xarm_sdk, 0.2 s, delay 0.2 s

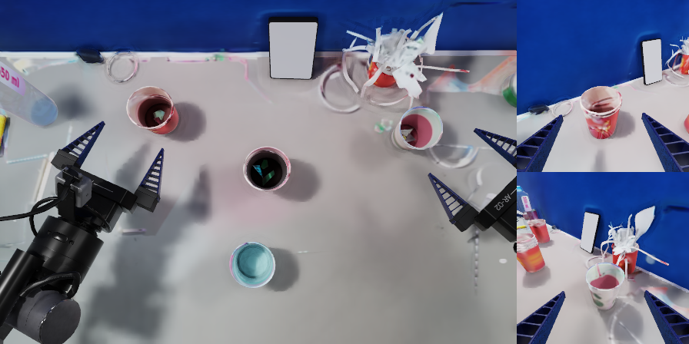R 406 -303 109, 71 67 -21, 68 -73 0, 103. L 430 214 116, 89 -41 -21, -41 -91 0, 103. Camera 299 5 857, 11 1 -99, 0 -100 -1
right.set_servo_cartesian([405.6, -302.6, 109.0, 179.0, -78.0, 44.1])
right.set_gripper_position(844)
left.set_servo_cartesian([430.3, 213.5, 116.3, -179.7, -78.1, -24.8])
left.set_gripper_position(850)

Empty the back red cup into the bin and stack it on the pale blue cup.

right.set_servo_cartesian([405.4, -302.3, 108.7, 179.5, -78.0, 43.6])
right.set_gripper_position(850)
left.set_servo_cartesian([437.7, 210.9, 107.6, -179.7, -78.1, -24.8])
left.set_gripper_position(728)
